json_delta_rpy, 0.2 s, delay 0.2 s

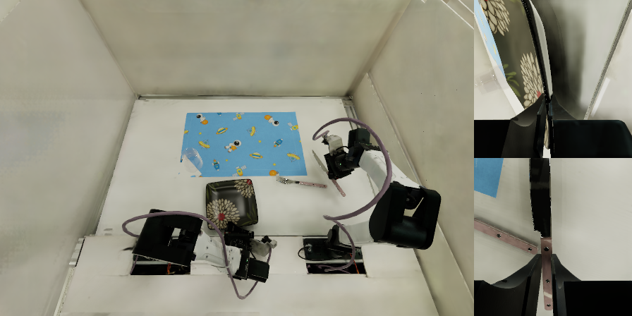R 271 -345 59, 34 13 -93, 38 -92 1, 11. L 83 57 21, 81 -13 -57, -58 -5 -82, 5. Camera -111 43 853, 50 -1 -86, -1 -100 0

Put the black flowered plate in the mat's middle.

{"right": {"position": {"x": 9.1, "y": 25.2, "z": -0.7}, "rotation": {"roll": -0.1, "pitch": -0.2, "yaw": 7.8}, "grip": 0.00}, "left": {"position": {"x": 0.3, "y": -0.3, "z": 17.4}, "rotation": {"roll": -0.1, "pitch": -0.2, "yaw": 0.0}, "grip": 0.00}}
